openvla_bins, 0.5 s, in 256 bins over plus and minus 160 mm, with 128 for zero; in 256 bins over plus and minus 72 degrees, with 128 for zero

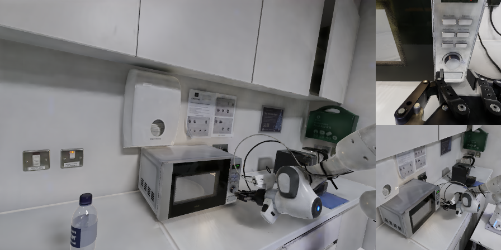R 255 334 888, -52 17 83, 85 3 53, 47. Camera 484, 10 -99 -10

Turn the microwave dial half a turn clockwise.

122 125 139 128 128 128 133
